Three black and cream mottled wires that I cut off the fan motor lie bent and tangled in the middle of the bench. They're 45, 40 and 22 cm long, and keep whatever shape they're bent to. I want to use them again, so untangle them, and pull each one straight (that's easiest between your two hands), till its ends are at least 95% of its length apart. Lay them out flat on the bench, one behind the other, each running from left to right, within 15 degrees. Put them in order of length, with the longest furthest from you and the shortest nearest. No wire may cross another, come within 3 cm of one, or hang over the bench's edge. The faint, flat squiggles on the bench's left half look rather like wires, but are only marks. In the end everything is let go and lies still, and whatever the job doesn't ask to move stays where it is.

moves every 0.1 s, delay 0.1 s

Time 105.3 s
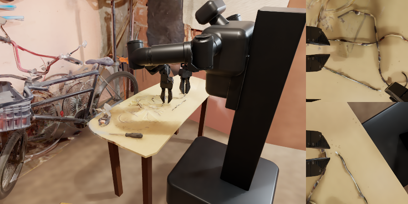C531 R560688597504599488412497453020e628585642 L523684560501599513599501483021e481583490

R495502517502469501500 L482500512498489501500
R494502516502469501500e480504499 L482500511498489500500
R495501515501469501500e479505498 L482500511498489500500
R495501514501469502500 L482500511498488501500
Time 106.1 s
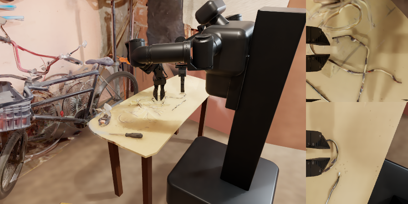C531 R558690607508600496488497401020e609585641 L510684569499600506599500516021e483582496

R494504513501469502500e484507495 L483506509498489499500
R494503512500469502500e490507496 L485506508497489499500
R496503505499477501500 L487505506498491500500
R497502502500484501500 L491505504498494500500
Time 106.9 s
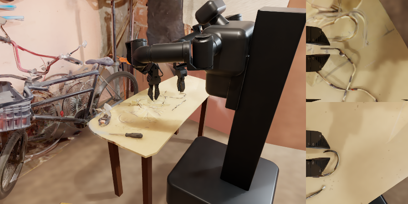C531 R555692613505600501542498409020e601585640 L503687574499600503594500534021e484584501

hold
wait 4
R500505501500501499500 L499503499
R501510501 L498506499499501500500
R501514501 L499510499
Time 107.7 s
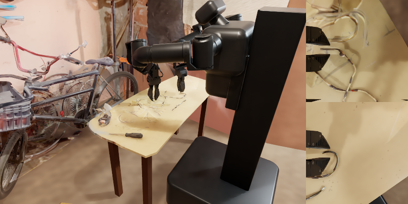C531 R556693614506600501541498409020e601585640 L502688573499600502594501534021e485584501

R501515500500501500500 L501512500
R500511499e493495499 L502509499
R500506499e492491500 L502505500
R499501503501499500479 L501502501501500500479
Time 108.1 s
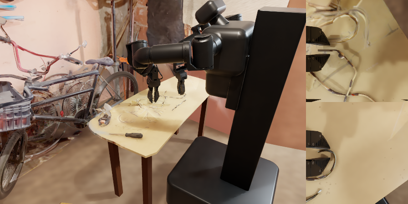C531 R556698613506600500540498408020e600586639 L502691573498600501594501534021e485586502

R499501503501500500479 L501501501501500500479
R500501500500500500487 L502500500500500499487
hold
hold
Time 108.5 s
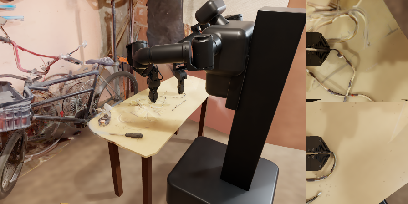C531 R555698614505600501540499409003e599584639 L502692573498600502594501534003e485586501

hold
hold
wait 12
R501494499 L500493500
R501487499 L500486500
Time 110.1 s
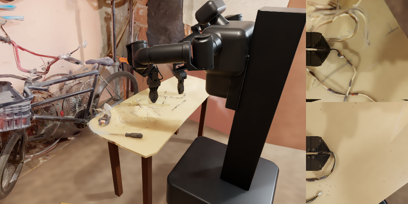C531 R556698614506600501541498409003e599584639 L502691573499600502594500534003e485585501

R497476504500507499498 L494477499500503501498
R493469506500514500498 L491472499500505501498
R488473513499524501498 L487474499501508501498
R488479516499531500498e508486505 L485479497501510500498
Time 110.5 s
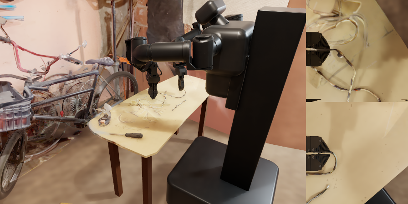C531 R556690614507600499532497405003e601581640 L501684573499600501595501530003e484581501

R486487520499534499498e508489504 L482487496501511500498
R487492520499533499498 L481492497501511501498
R489495520500534499498 L483494495501511501498
R490496518499534499498 L484495496501511500498
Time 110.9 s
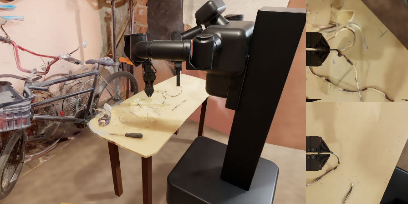C531 R550683620506600492479494402003e605578642 L494678571499600503599500511003e483576500

R490498518499534499498 L485497495501511500498
R490499518499534499498 L485498496501511500498
R491502516499533499498e520510501 L486500494501511500498
R492505516499533498498e520512500 L487502494501512500498
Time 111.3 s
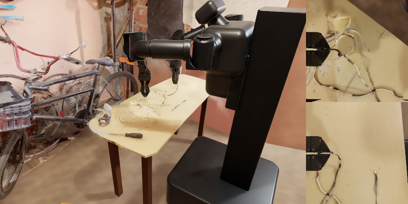C531 R545682627502599489434493425003e612578643 L487677569500600504600500494003e482574498

R490505512498533499498 L487505493500512500498e498490496
R489504513498533499498 L487505493500512500498
R489505513498533499498 L485506492500512501498
R489507513499533499498 L486507492501511500498
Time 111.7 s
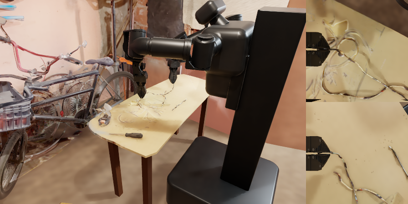C531 R540684633497599487406493466003e618582643 L482679567501600505597500476003e482571497

R489509512499533498498 L487510492501511500498
R488511512498532498498e501515497 L486512492500511500498
R487513512498531499498e498517496 L488514492500512500498
R487514509498531499498 L486514491500511500498
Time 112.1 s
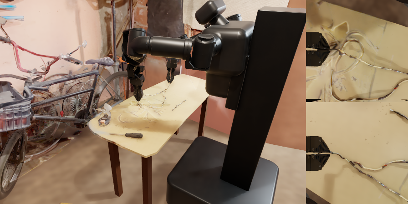C531 R535688640493599488401495515003e619585642 L477683564503600506592500460003e481570494

R489515508499526498498 L488516491500509500498
R490516507499521499498 L488517492500507500498
R493516505499514499498 L495518493500505500498
R496515502499508499498 L497517495
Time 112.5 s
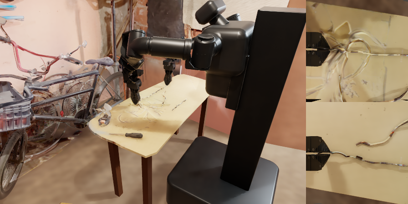C531 R531694644491599490413497549003e616590641 L472689562503600506586500448003e481572494

R497511501499504500498 L499512498
R499507500 L499508500
R499503500 L499504500
L499502500
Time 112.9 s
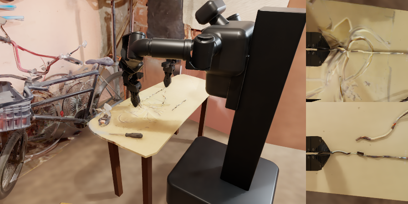C531 R530698644490599489415498553003e614592640 L472692561504600506585500448003e481575494

L498502500
L498502500
hold
hold
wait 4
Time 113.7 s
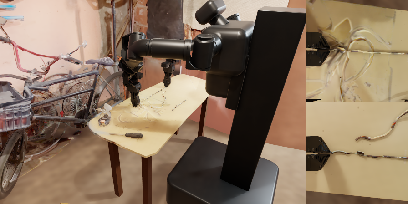C531 R530698644490599489415498553003e614592640 L472693561503600506585500447003e481575494

R500500500500500500514 L500500500500500500514
R500500500500500500511 L500500500500500500511
R500500500500500500508 L500500500500500500508
hold
hold
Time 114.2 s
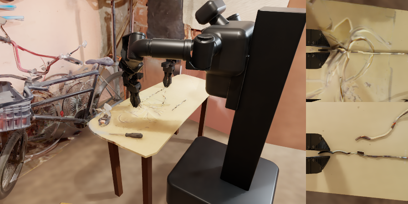C531 R530698644490599489415498553012e614592640 L472693561503600506585500447012e481575494

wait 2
R500498500500500500509 L500498500500500500509
R500497500500500500509 L500497500500500500509
R500489499500500500507 L501488500500503500507
R500480499 L502480500500504500500
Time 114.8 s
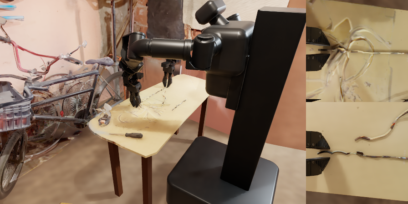C531 R530697644491599489415498553019e614592640 L472692561503600506585500447020e481574494

R498478494500499501500 L508480500500513499500
R496482489 L512483499500522499500
R497487485500498500500 L516489497499528500500
R496490484500497501500 L517492497499531500500
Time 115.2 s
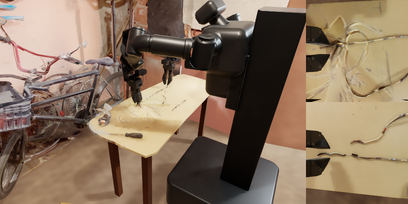C531 R529690640490599488415498552021e615589641 L475685561505600505569501428021e481569493

R496493484 L519496496499532499500
R497496485500498501500 L517498496499531499500
R496497483499498501500 L518499496499531499500
R495498482499498501500 L516499497500531500500
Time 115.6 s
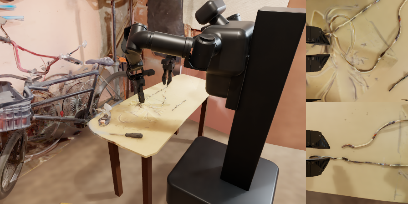C531 R528688634490599488413497550021e615589641 L482684561507600503534500406021e481566495

R496500480499497500500 L515501497500531500500
R497503480e498510497 L516503497499531500500
R497506481499498500500e498511496 L516505498499530500500e503509511
R497507480498497501500 L516507497499530500500e504512511
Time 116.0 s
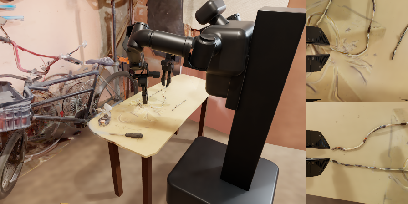C531 R526689626490599486412497547021e613591640 L490685560507600499482500402021e483565500

R498505486 L514506499499522499500
R498503489 L510503501500515499500
R499502494 L504501501500507500500
R500501497
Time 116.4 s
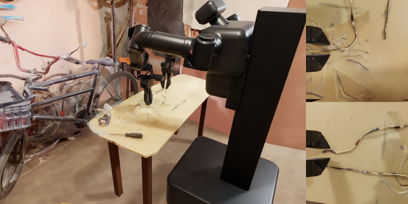C531 R525690621489598485411497545021e612593639 L494687559507600496454500411021e484568504

hold
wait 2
R501506500 L499505500
R501511500501500500500 L498511500
R501514500 L499514500
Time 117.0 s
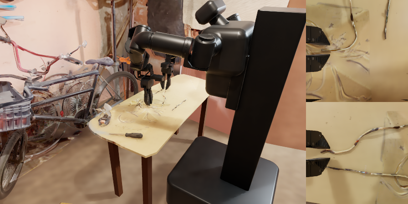C531 R525692621489598485411497545021e612594639 L494688559507600496453499412021e485569504

R501515499 L500514500
R501511500 L500510500e498513495
R501506500 L500506500e497512492
R500502501501500500478 L502502501501499499478
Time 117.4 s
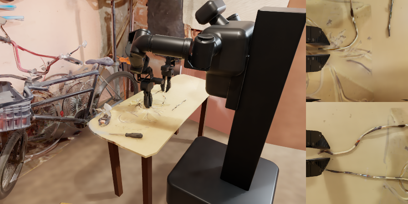C531 R525696620489598486411497545021e611596638 L494693559506600495453499412021e485573505

R500501501501500500478 L502501500501500500478
R500501500500500500486 L501501498500500500486
R501501500 L500501498
L500502498
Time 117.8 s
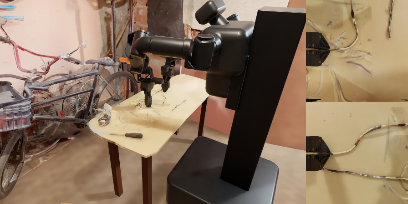C531 R525696620489598486411496545003e611596638 L494693560506600496453500411003e485575504

L500501498
L500501498
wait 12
R502494500 L500495498
R502488500 L500489498500498500498
R506480502500502500498 L501480498500488501498
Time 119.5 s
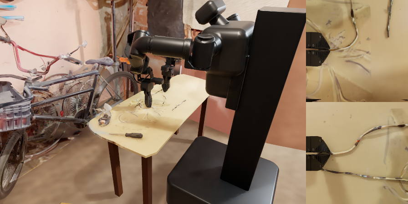C531 R526696620489598486411497545003e611596638 L494693559507600496454500411003e484574503

R509475503501504500498 L502475498501479501498
R514480503501505500498 L505480496501474500498
R516487502501504500498 L506486495500470500498
R519494503501505500498 L507492494500468500498
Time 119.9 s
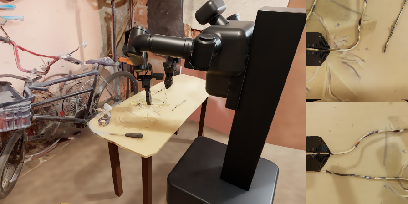C531 R531689621490599487413498550003e617592640 L495686557507600498487499401003e481569494

R520498501500505500498 L507495495501469500498e495504479
R521502501500505499498 L507499496501469501498
R520504501501505499498 L509502496501468500498
R520506500501505499498 L508504496501469500498
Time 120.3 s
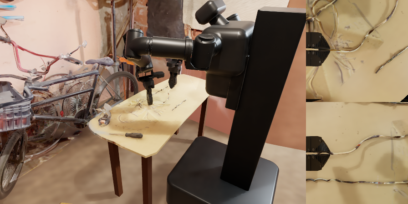C531 R540689621490599489417498556003e624591641 L497685553506600501535499406003e479571486

R521508500500505500498e518503498 L506506496501469500498
R520510502500505500498e517504497 L506508496501473500498
R519512504500504499498 L504509496501477500498
R512511502 L502510498501486499498
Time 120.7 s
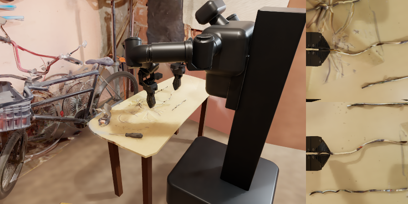C531 R548693622490599490421498562003e629591640 L499689550504600504571500430003e479579482

R505511502 L501510501501493499498
R502508501 L500507502501497500498
R500505500 L500504503
R498502500 L499501503
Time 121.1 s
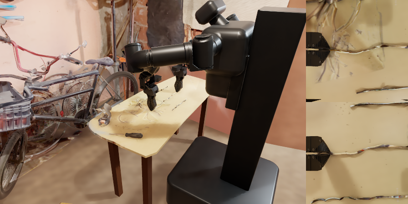C531 R550697622490599490422499563003e631592639 L500693549505600505578499437003e480584481

R498500500 L498500503
R498499500 L499499503
R498499500 L499499503
R498499500 L499499503
R498499500 L499499503
L499499502
L499499502
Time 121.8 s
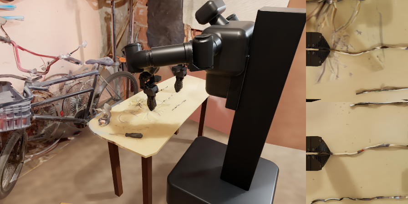C531 R550698622490599490422499563003e631593639 L499693550505600505578500437003e480584481

hold
hold
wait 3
R501498502 L499499498
R502497504 L497497496
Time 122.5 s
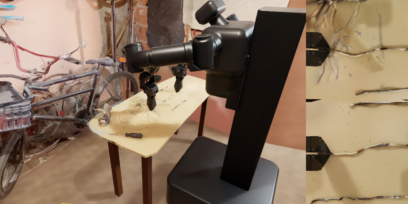C531 R550698622490599490422499562003e631593639 L499693550504600506578500437003e480584481

R503498505 L497498496
R503500505 L498500496
R502502503 L500502497
R501503501 L501502498
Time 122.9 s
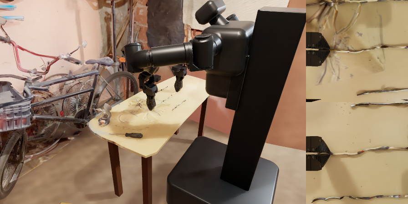C531 R550697622490599489422498562003e631592639 L498692550504600506578501437003e479583480

R501503501 L501502498
R502502501 L501502498
R502502501 L501501498
R502502501 L501501498
R502502501 L501501498
R502501500 L501501498
L500501498
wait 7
R500500501500501500514 L500500500499500500514
R500500501500501500511 L500500500499500500511
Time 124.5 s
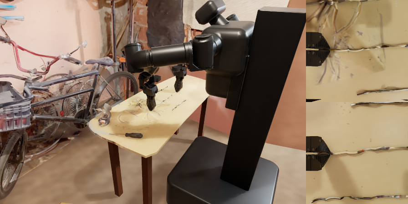C531 R550698623490599490422498562004e631592639 L499693549504600505578500437004e480584480

R499500501500500500508 L499500500500500501508
L499499502
R498499499 L500499502
R498499499 L501499502
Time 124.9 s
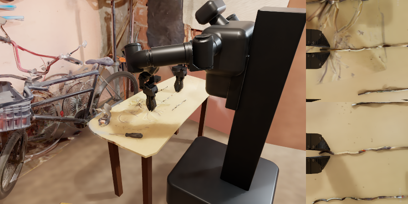C531 R551698623490599490422499563012e631592639 L498693549504600505578500437012e480584480

hold
R499498499500500501509 L500498502500500500509
R499497499500500500509 L501498501500500500509
R501488500500500500515 L500488500501500499515
R501479502500500500511 L499479499501499499512
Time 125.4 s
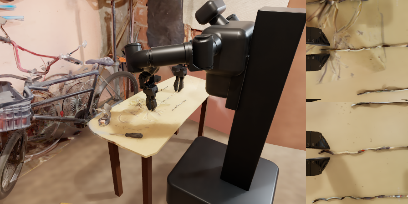C531 R551697623490599490422499563020e632591639 L499692549504600505578500437020e479583480

R504466507499499501524 L495465495503498498525
R506457512498497502520 L493456491505498497520
R508453517497497502526 L489452489506496496526
R508452517497497502518 L491451489506496495518
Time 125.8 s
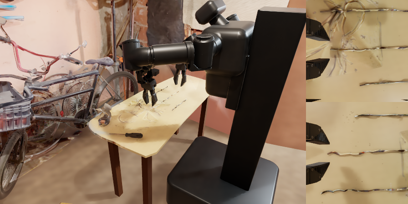C531 R553683625490599486420500560045e637584640 L497678546508599510580500440045e478576470

R506462515499497502511 L492462491505497497511
R504473511499498502500 L494473494504498498500
R502488505 L499487497
R501496503 L499495500
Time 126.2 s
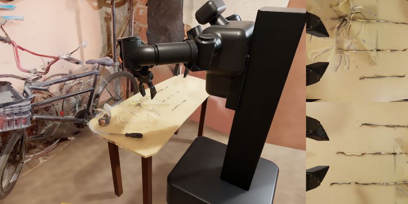C531 R555669629488598483418500557058e644577640 L494665543512598516582500443059e480570458

hold
hold
hold
hold
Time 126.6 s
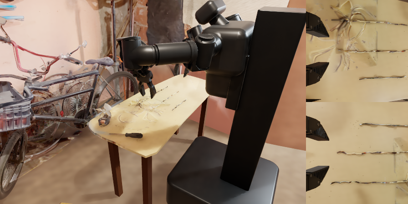C531 R555669630488598483418500557058e645576640 L494664543512598517582500443059e480570457

hold
hold
hold
hold
